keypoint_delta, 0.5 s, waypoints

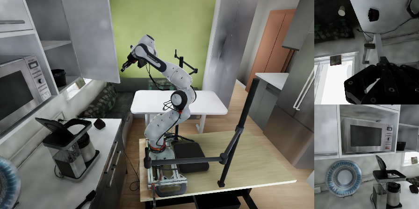R -277 364 1181, -67 72 14, -26 -5 -96, 1. Camera 976, 0 50 87, 100 0 0

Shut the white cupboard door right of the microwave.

R509536586477487451482476442
